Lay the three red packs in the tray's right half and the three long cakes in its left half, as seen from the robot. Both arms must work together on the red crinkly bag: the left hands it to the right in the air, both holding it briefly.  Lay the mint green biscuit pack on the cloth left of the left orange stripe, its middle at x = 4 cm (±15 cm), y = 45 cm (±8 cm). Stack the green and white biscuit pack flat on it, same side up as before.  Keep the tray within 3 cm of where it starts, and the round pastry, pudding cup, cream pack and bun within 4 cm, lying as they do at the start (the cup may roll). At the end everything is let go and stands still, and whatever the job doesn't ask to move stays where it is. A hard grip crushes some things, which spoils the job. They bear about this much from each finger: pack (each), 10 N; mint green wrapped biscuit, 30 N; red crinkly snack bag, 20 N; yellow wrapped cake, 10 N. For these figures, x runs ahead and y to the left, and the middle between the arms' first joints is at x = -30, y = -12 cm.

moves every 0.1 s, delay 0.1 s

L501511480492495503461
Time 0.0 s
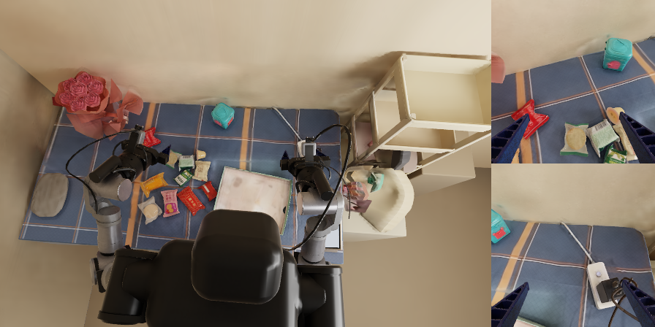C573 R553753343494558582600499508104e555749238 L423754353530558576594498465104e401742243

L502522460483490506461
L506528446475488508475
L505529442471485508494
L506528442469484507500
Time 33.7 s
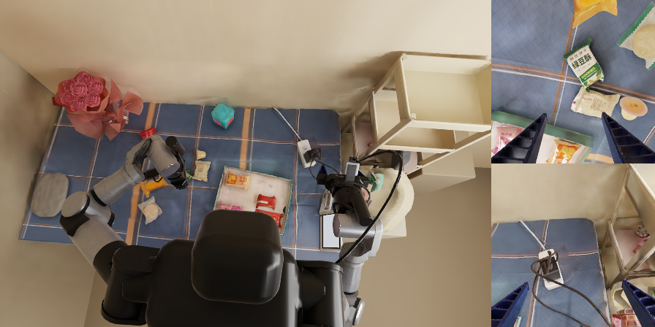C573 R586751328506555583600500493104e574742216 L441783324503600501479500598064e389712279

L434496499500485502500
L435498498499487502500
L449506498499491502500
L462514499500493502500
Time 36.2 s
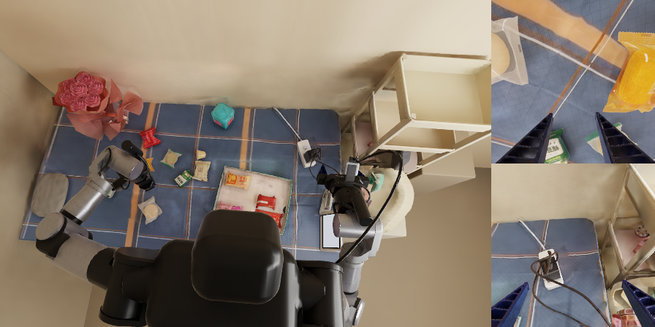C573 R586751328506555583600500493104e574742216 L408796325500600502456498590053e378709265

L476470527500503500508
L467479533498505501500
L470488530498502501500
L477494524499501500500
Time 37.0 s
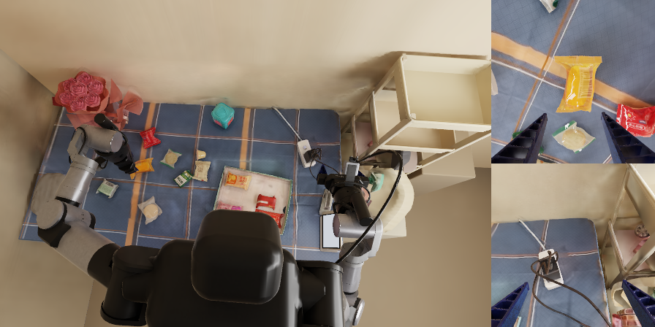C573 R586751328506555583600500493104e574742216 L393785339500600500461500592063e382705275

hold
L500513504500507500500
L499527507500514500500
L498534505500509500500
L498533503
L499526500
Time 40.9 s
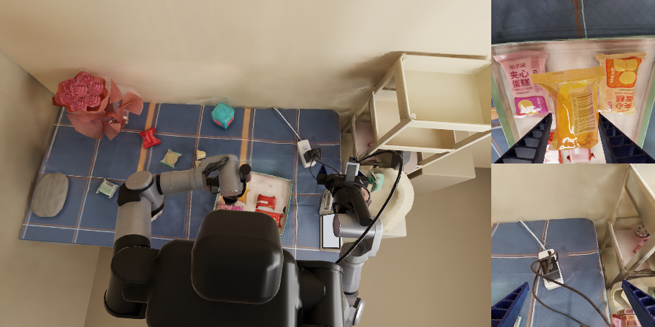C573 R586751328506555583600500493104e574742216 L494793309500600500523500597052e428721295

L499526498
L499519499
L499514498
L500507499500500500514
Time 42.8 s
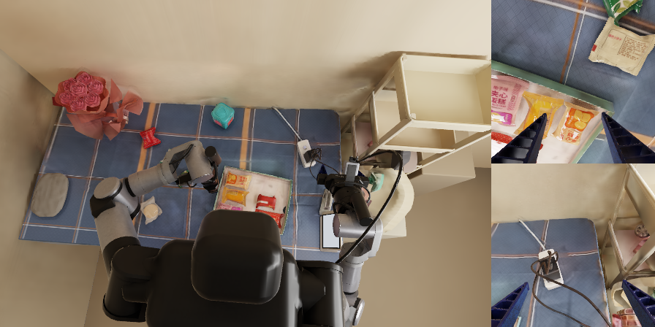C573 R586751328506555583600500493104e574742216 L471787323507600503472499596064e406718290

L449497533503461494500
L449497533503461495500
L450497532504460496500
L450497533505460496500
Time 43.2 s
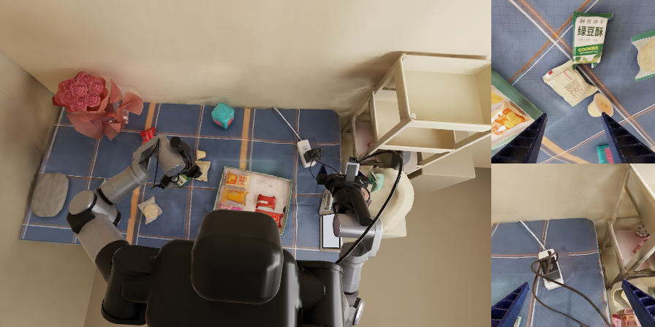C573 R586751328506555583600500493104e574742216 L450785337510599513424499565064e393716281

L449497533505461497500
L446496534506460498500
L447496534506461499500e501509492
L447497533506463499500e507511498
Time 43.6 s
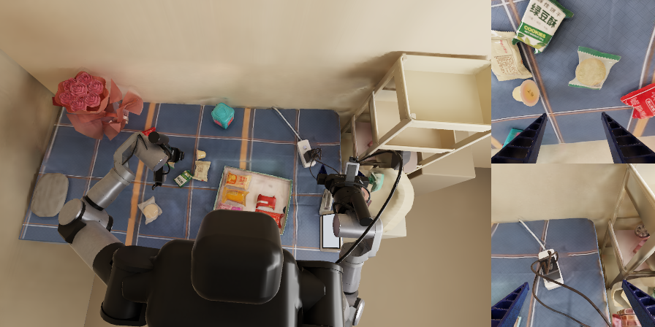C573 R586751328506555583600500493104e574742216 L428783351502597526401499512064e389716276

L450499532505466499500
L449501532504469501500
L463506527503478500500
L475512521502485500500e518510509
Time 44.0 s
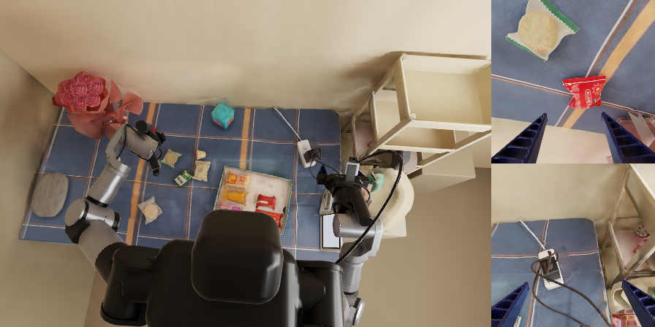C573 R586751328506555583600500493104e574742216 L407784363488594531406499466064e392719277

L488509510501492500500e514510505
L499503502
hold
hold
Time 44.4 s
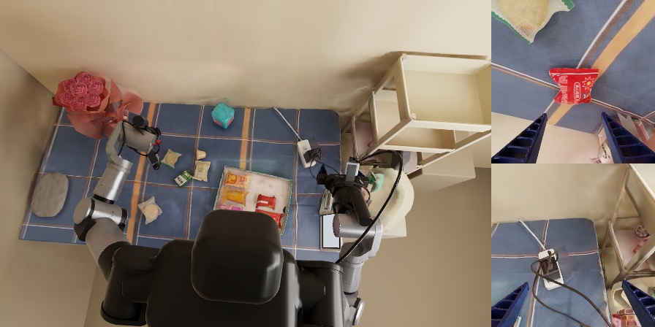C573 R586751328506555583600500493104e574742216 L402786367485594531410500457064e396721280

hold
L498517505
L496534511
L494539510
L494534510
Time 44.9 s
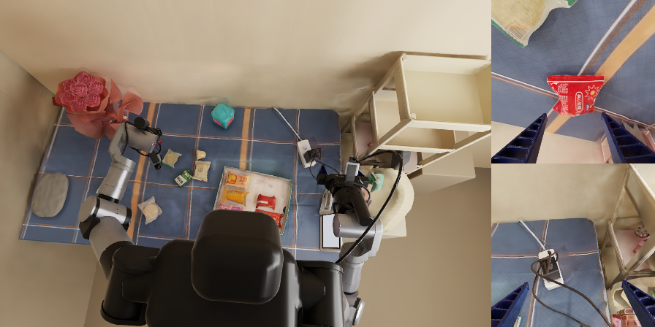C573 R586751328506555583600500493104e574742216 L401795370485594531410500457064e400723281

L495524508499500500495
L497515505499500500495
L499506503500500500494
L501502501500500500494
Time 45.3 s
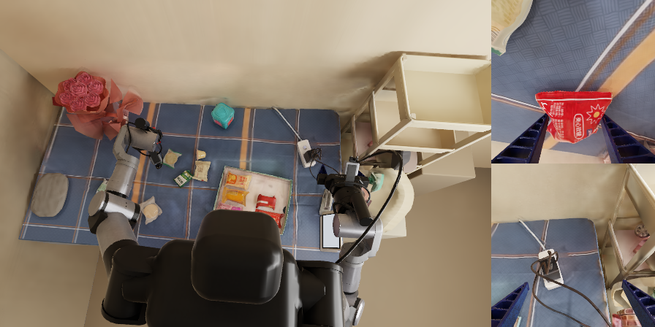C573 R586751328506555583600500493104e574742216 L399804372485594531410500457059e405723284

L501500500500500500494
L501500500500500500494
L500500500500500500495
hold
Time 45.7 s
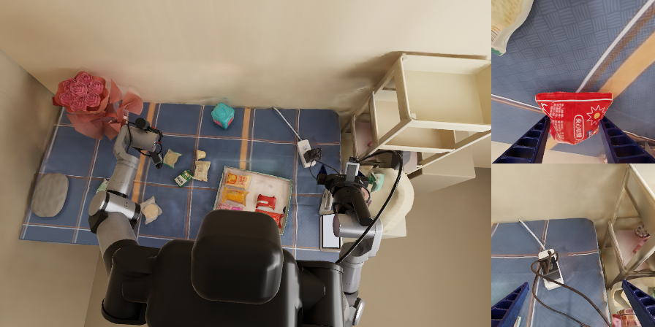C573 R586751328506555583600500493104e574742216 L400804373485594531410500457054e404723284

hold
R482503501501497500495 L500480500500502500495
R465506501501494500495 L500459500500504500508
R454507500500491500495 L513450497501522500500
R453507500500489500495e497500494 L526455490500538500500
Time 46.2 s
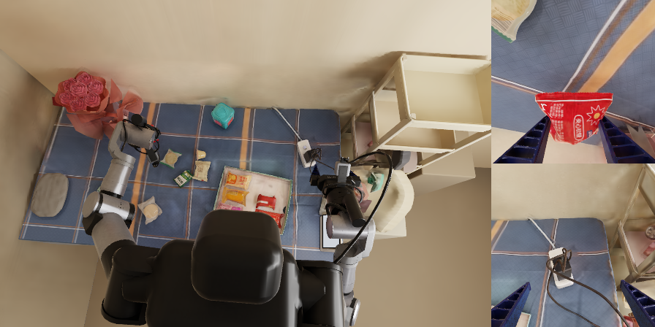C573 R577753328501554584600500499100e571743215 L401794372488594531406500465053e400721283

R452507499500488500495e501498494 L534471482499543500500
R453508499499488500495 L539482480499543500500e487498489
R452507500500488500495 L540491478499542500500e495502493
R452506500500487500495 L539492480499542500500
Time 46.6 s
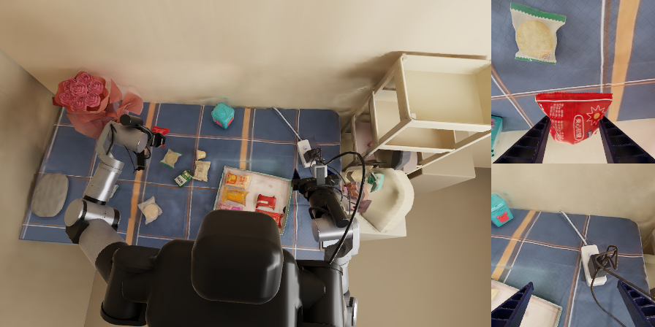C573 R558756328487555583599500515093e570743213 L416783365508595530404499527054e392718278

R451506500500487501495e503500503 L537494480499542501500
R452506500501487501495e505500505 L537494481499542501500
R453507500500486500495 L537494481499542501500
R453508500500486500495 L536494481499542501500
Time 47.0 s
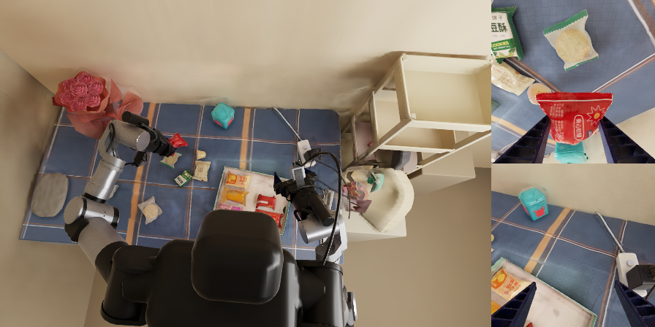C573 R538759327472554579594500534087e570744215 L432781356523596518439500579054e393716280

R452507500500486500495 L537494481500542501500
R452508500500487500495 L537493481500542501500
R453507501500487500495 L539493480500542501500
R452507500500487500495 L540493480500542501500
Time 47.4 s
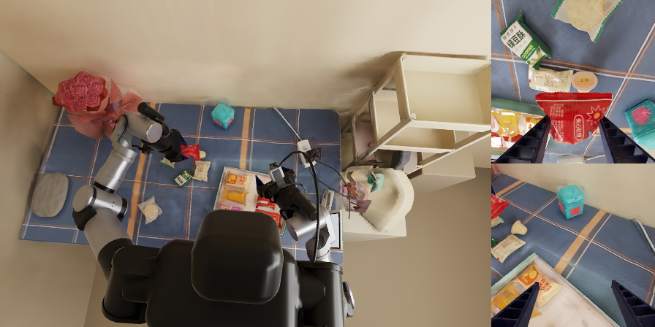C573 R519762326457555572586500551080e568745221 L447779348528596501497500600054e400714288

R452506500500488500495 L543493478500542501500
R452507500500488500500e499502523 L545492477500542501500
R453507500500488500500e500501525 L540493480501533501500
R454507500500489500500 L534494483501524501500
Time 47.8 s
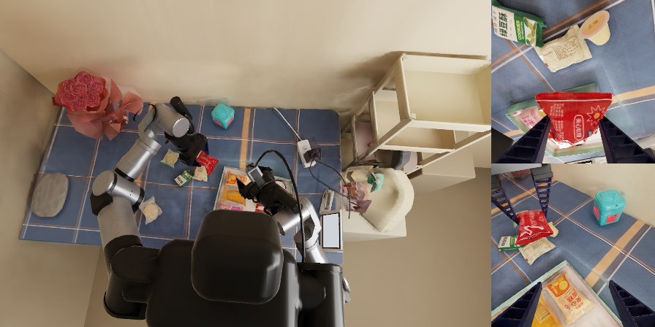C573 R500765326445555563576500565075e565747229 L465776338522596485555500584054e412711296

R457506500500491500500 L518497491500513501500
R462505500500493500500 L506498498500504500500e501489505
R479503500501496500500e500499513 L498500501e494490503
R493501501e507498507 L498499502
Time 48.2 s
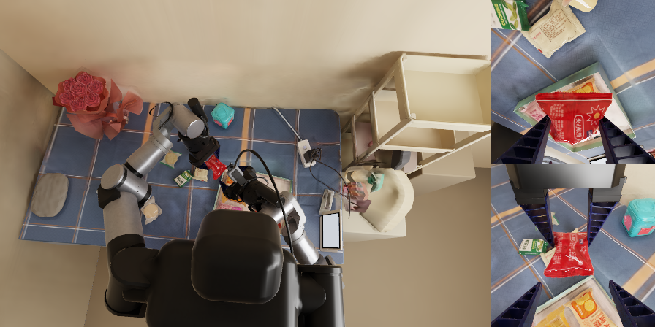C573 R484767325438554557568500574075e561748236 L472775335519596482567500574054e417709299

hold
hold
hold
hold
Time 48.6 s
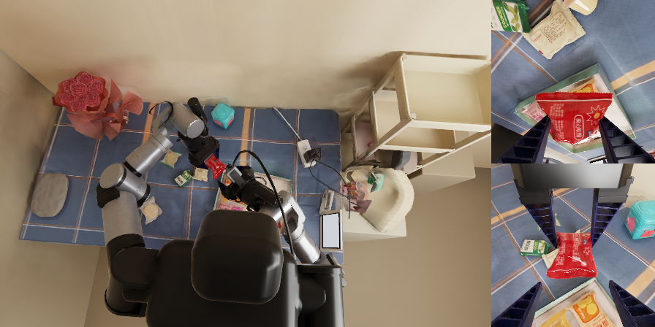C573 R483767325438554557567499574075e562748238 L472775335519597482568500574054e417708300

R491507508
R482515515
R479517516
R482516515e498497522
R487512512499500500495e505495521
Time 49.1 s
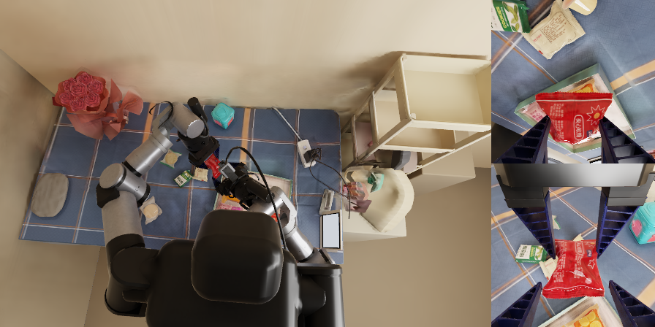C573 R477773331438554557567500574075e558748241 L472775335519597482568500574054e417708300

R492509508500499499495
R496504504500500500492
R498501501500500500492
R499499500500500500492
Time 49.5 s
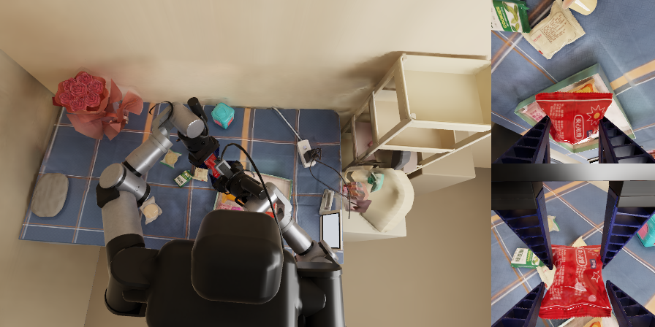C573 R474776333438554557567500574067e559747246 L472775335519597482568500574054e417708300

R500500500500500500492
R500500500500500500492
R499500500500500500492
R499500499500500500492
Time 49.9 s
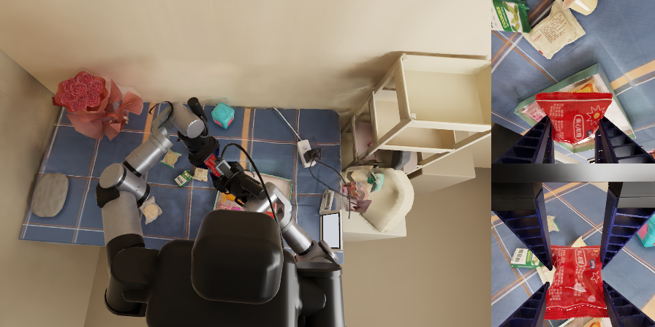C573 R474775333438554557567500574057e559747246 L472775335519597482568500574054e417708300

R500500499500500500493e504499503
R499500499500500500495e504499503
hold
hold
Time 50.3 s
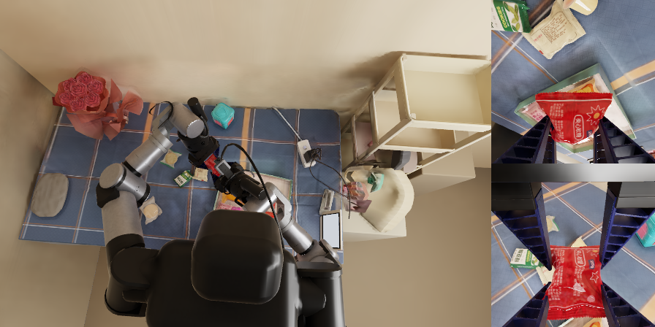C573 R474776333438554557568500574053e559747247 L472775335519597482568500574054e417708300

hold
R500499500500500501508
R500499500 L500501500
R500500500 L500500500500500500523
Re509496508 L500500500500500500523
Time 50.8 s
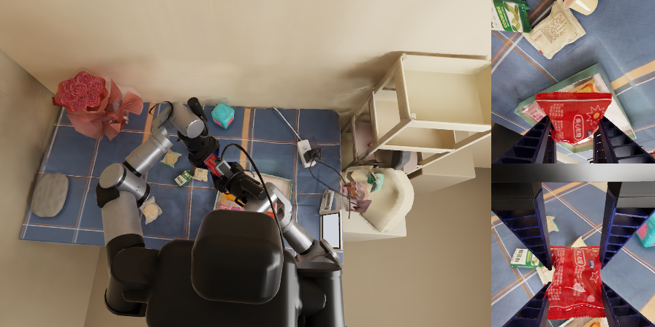C573 R474775333438554557567500574053e561746246 L472775335519597482567500574058e416707300

R516500488500501500500e522496494 L494481503500497500513e489483503
R532500476500502499500 L488461506501494501500e483472505
R546504473498510499500 L474477505504479504495
R554506477498517498500 L466503495504465506495
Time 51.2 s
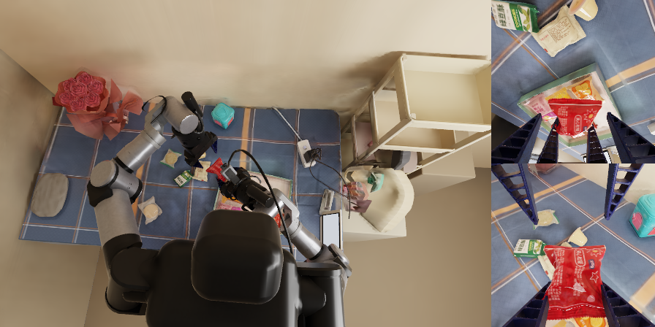C573 R482776327440555559570500572053e567745241 L468766338520597486559500581075e411702299

R558508480497521499500 L462520488502460507495
R559509483497522499500 L470520488502461506495
R560509485497523499500 L472522488500461507495
R560509485497523500500 L472522489499461507495
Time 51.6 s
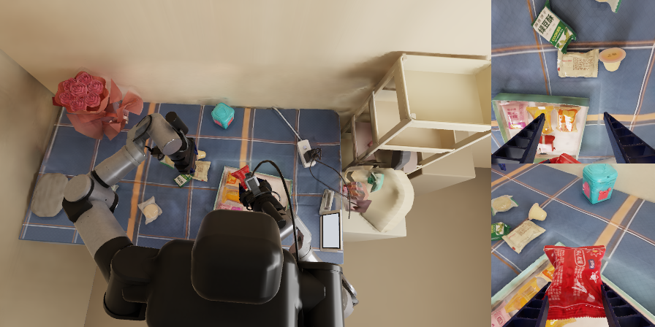C573 R506778321461558572588499548053e569745220 L454772335514599500503500600067e395704290

R558513486497522500500 L472523489498461507495
R557517487497520500500e490490465 L471526488497461507495
R541523490498513500500 L475529489497468506495
R527528493499506500500 L480531491496475505495
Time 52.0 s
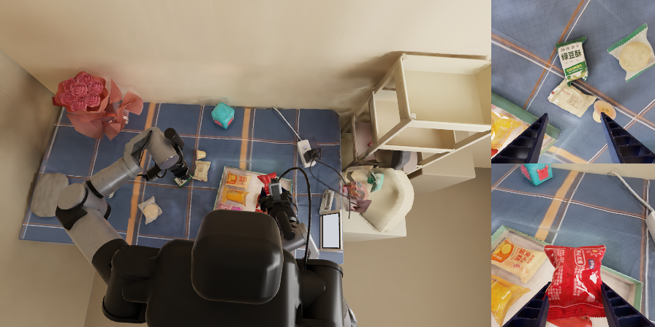C573 R529784317483561578598500522053e567741205 L443782331503600503447499585061e391707285

R512520496 L490519494497486502495
R505508498 L496507496499496501495
L499501499500500500495
L499501498500500500495
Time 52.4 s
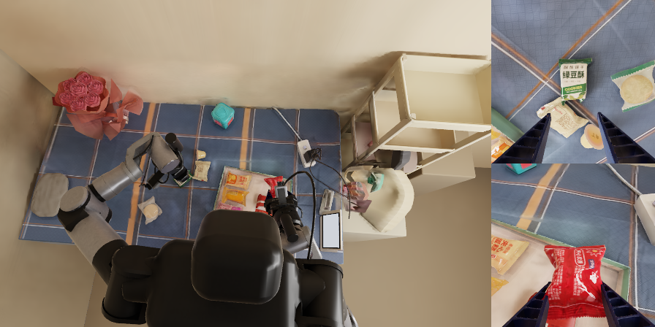C573 R534790315486562577598500518053e567740201 L439788330500600501433500575054e391710283

L499501498
L499501498
hold
hold
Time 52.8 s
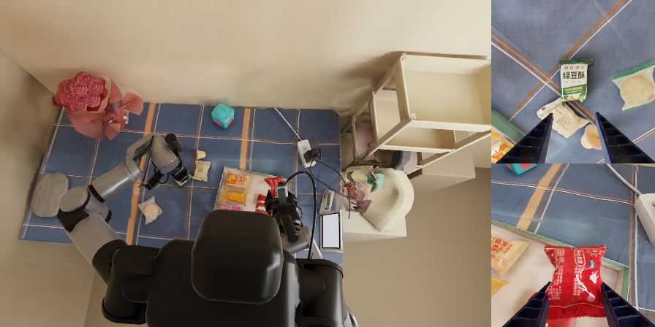C573 R534790315486562578598500518053e567740201 L439788329500600501433500574050e391710282

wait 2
R500512500 L500518500
R500524499 L499536500
R501528498 L499542496
R501525498 L499537498
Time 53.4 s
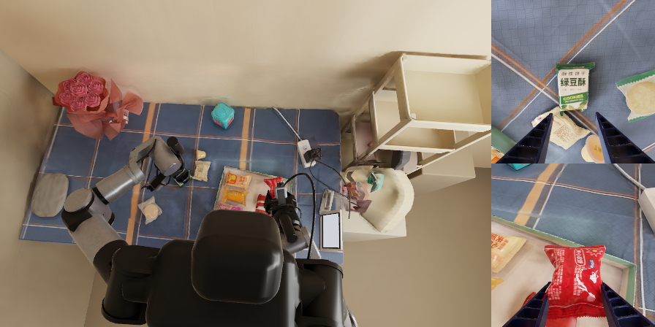C573 R534796316485561578598500518053e566740202 L439797330500600501433499575050e392714282

R501518499 L500526499499500500495
R500513500 L499517499499500500495
R500506501 L499508500500500500495
L500503499500500500495
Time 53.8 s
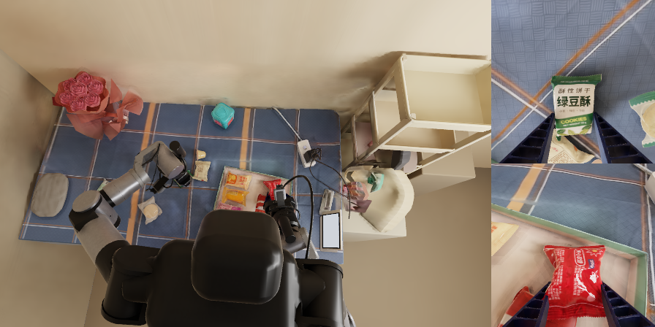C573 R534803315485562577598500518053e565741202 L439806329500600500433500574045e394718281

L500501500500500500495
L500500500500500500495
L501500500500500500495
L501500500500500500495
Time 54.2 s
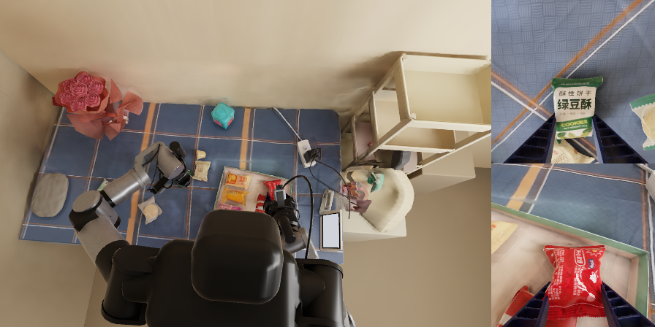C573 R534803315485562577598500518053e565741202 L439807329500600500433500574039e394718281

hold
hold
hold
R500500500500501500516 L500481500500501500495
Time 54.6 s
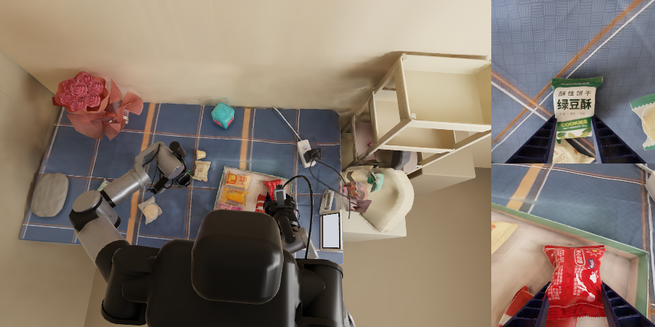C573 R534803315486562578598500518053e565741202 L439807329500600500433500574038e394717281

R500500500500501500516 L500462500500501500508
R501483494500500500510 L486452502501510500500
R502465488 L471453499501519500500
R511450492501502500536 L451469498501523500500
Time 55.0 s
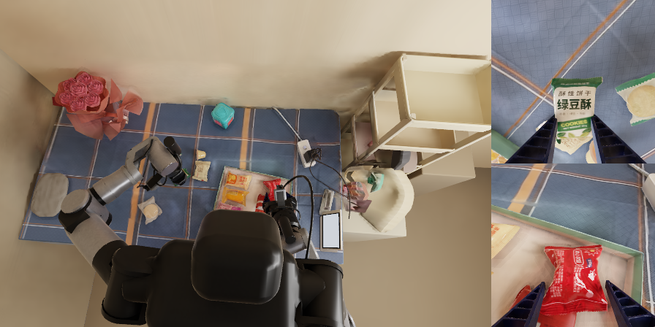C573 R534798314486562577598500518068e566740201 L435792328500600499441500581038e389710280

R522446496502504500536 L442485495500526500500
R536451506503506500523 L435495492500526501500e473479472
R545459512503507500505 L436496493500527500500e478481473
R551462517503507500500 L435497492500526500500
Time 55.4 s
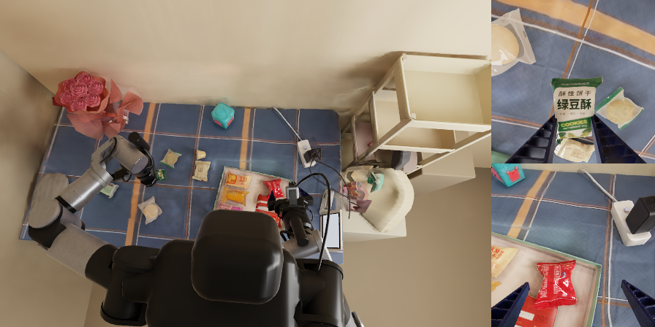C573 R545779314490560579599500512103e573735198 L412786325500600500479500598038e377699271

R552463518503507500500 L434496494500526500500
R553463518504507499500 L434497493500526501500
R552464518504507499500 L434497494500524501500
R551466517503507499500 L435498493500521501500
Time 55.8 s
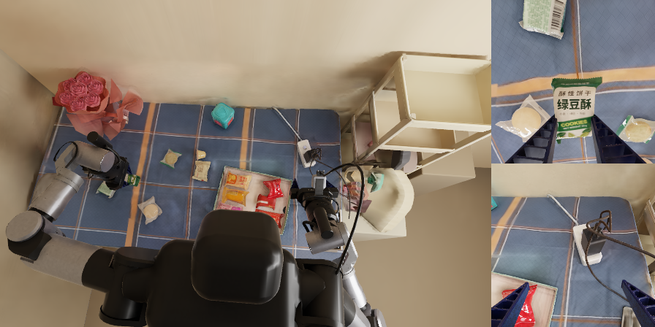C573 R565765321498557582600501502103e585731203 L386785321500600500520500598038e372691263

R551467517502507499500 L435498494500519500500
R542473513502505499500 L447505494500510500500
R533478511502504498500e512493509 L459511496
R517489505e504499505 L480508497
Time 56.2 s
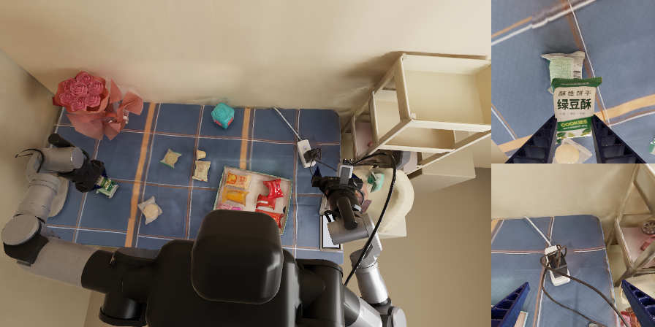C573 R583753328505555584600500494103e594725208 L363786318500600500542500591038e371690261

R506496502 L493501500
Le500504498
Le500504498
hold
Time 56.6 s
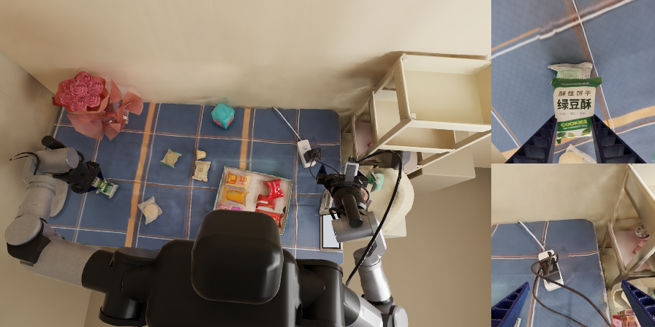C573 R586751329506554584600500493103e595725209 L360787318500600500541500591038e371692261

hold
hold
hold
hold
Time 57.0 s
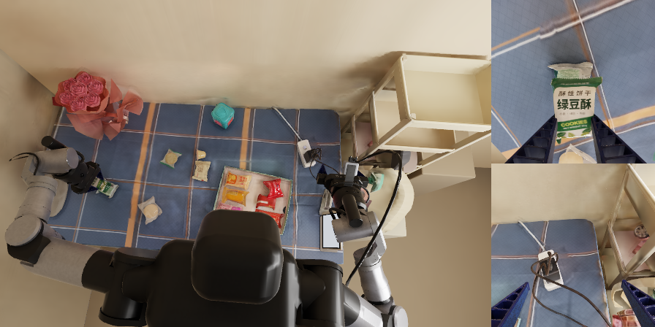C573 R586751329506554584600500493103e595725209 L360787318500600500541500591038e371693261

hold
hold
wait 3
L498512500500496500500
L496524500500491500500
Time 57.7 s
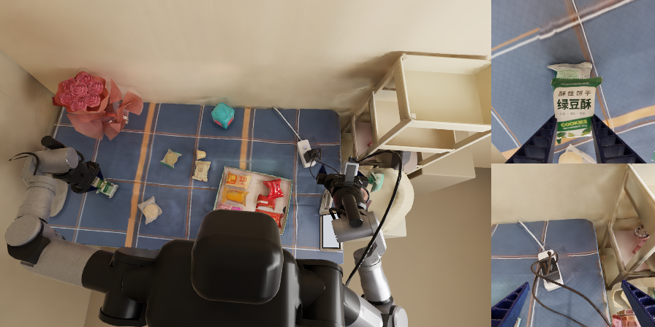C573 R586751329506554584600500493103e595725209 L359788318500600500540500592038e372693261

L498527500500493500500
L499524502
L500517502
L500512502
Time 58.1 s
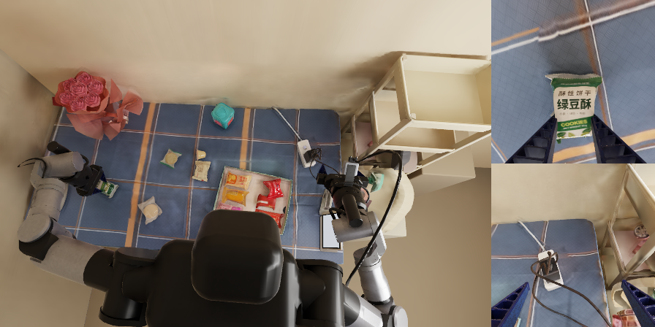C573 R586751329506554584600500493103e595725209 L359798318500600500534500594038e374700263

L499505502501500500514
L501502501501500500513
L500500501500500500507
hold
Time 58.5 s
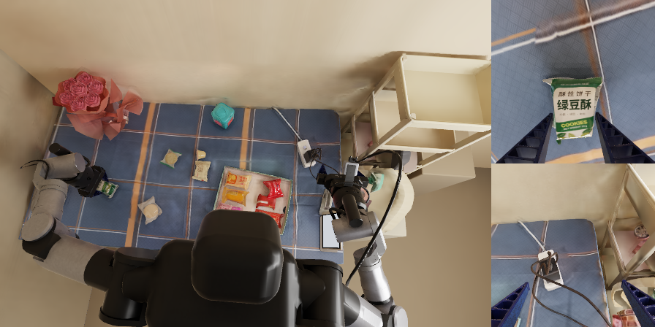C573 R586751329506554584600500493103e595725209 L358800318500600500534500594050e374702263

hold
hold
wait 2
L500480501
L500461500
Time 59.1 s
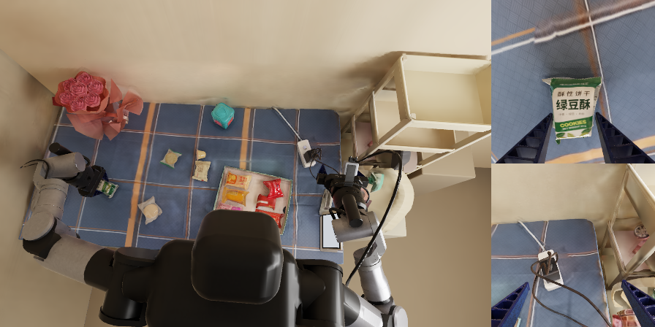C573 R586751329506554584600500493103e595725209 L359799318500600500533500594050e374700263

L511450500501500501540
L525449498500501500540
L545460497499502499540
L556472497500501500520
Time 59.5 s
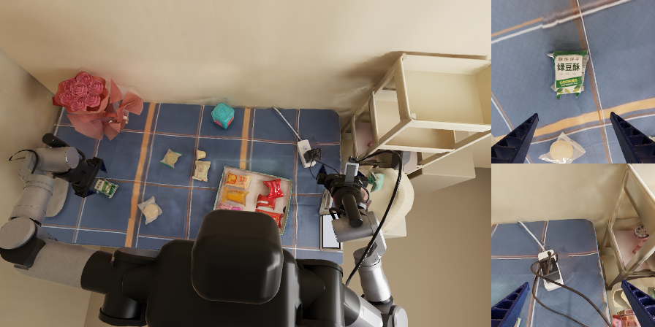C573 R586751329506554584600500493103e595725209 L365779319500600501532500595089e370687259

L563481495500502500508
L561482496e501499503
L550485498e502506505
L541487500
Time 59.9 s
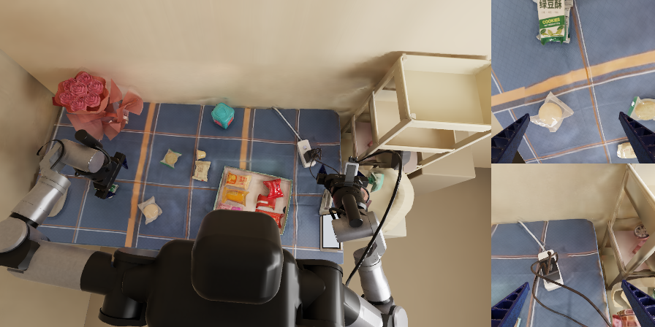C573 R586751329506554584600500493103e595725209 L388771317499600500533500595103e370682259

L521493500
L507498500
hold
hold
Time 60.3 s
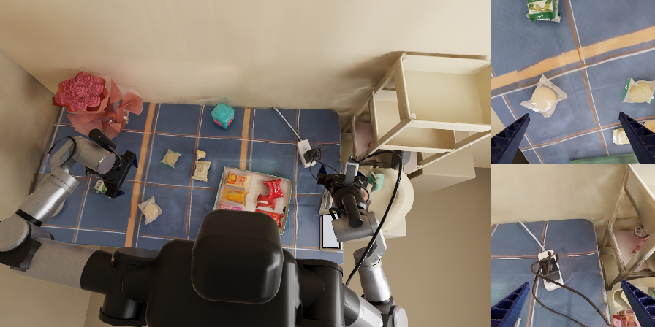C573 R586751329506554584600500493103e595725209 L396768318500600501534500594103e370683260

hold
hold
hold
hold
